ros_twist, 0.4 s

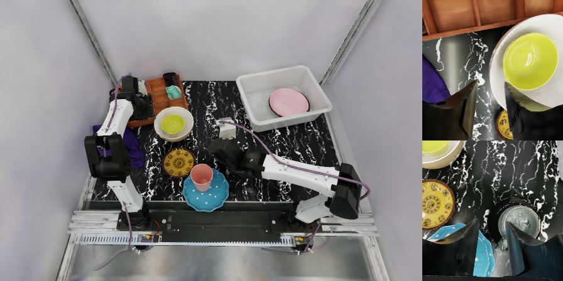R 240 -13 205, 83 21 -52, 26 -96 3, 34. L 430 308 142, 53 -10 -84, 11 -98 19, 31. Camera -186 23 975, 51 1 -86, 1 -100 -1

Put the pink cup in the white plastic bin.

right_twist: {linear: {x: -0.073, y: 0.051, z: 0.000}, angular: {x: 0.08, y: -0.06, z: -0.03}}
right_gripper: {position: 0.034}
left_twist: {linear: {x: 0.000, y: 0.000, z: 0.000}, angular: {x: 0.00, y: 0.00, z: 0.00}}
left_gripper: {position: 0.032}
